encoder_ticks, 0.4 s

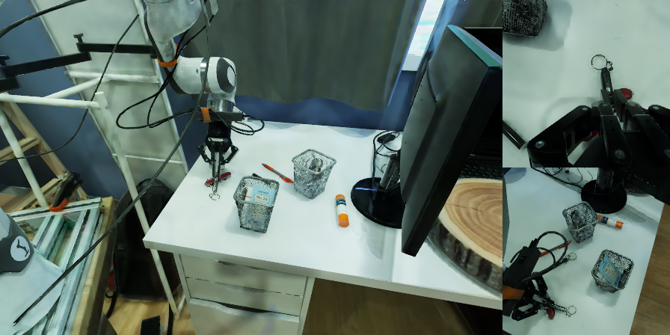R joints 37 49 12 -95 -23 106 -7, 379 329 40, -22 -57 -79, -93 36 0, 12. Camera 308 -313 500, 23 79 -57, 96 -28 0
2466,2609,2182,965,1787,3252,1970,12

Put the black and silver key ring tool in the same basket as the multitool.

2433,2519,2194,932,1815,3229,1958,0
